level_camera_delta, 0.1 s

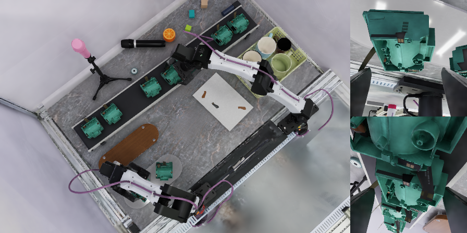R -9 1322 454, -33 93 15, 65 34 -68, 82. L -143 1337 -48, 8 98 -17, 51 10 85, 82. Camera 1402, 0 98 19, 100 0 0

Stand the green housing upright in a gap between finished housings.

R504502498500500497501 L492514501500498504501
